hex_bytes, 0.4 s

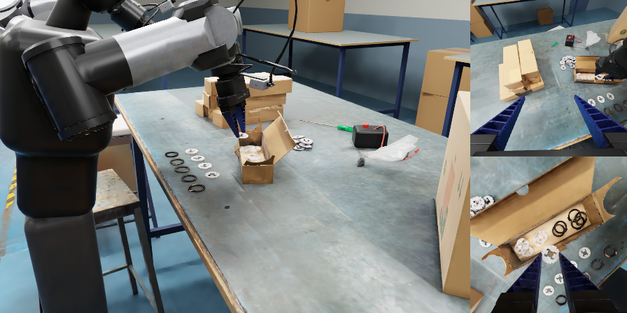R 14 351 1042, 28 95 -13, -41 0 -91, 36. L -167 180 1284, 80 59 11, 13 1 -99, 103. Camera 439, 0 38 93, 100 1 0

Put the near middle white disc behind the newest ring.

78C89B7EC81E7F1803B69800800800800800800000
